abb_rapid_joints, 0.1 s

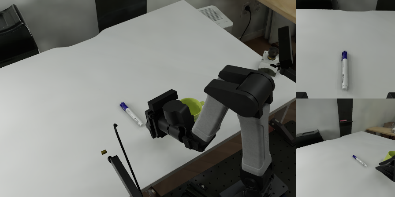R joints 19 106 25 57 15 6, 384 92 70, 92 5 -39, 6 -100 0, 36. Camera -238 510 994, 58 -37 -73, -54 -84 0
MoveAbsJ [19.1,106.0,25.2,57.3,14.7,6.2], vmax, fine, tool0;
g_MoveTo 36.3;

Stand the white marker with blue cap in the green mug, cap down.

MoveAbsJ [18.5,109.4,27.6,58.5,14.0,6.0], vmax, fine, tool0;
g_MoveTo 36.0;
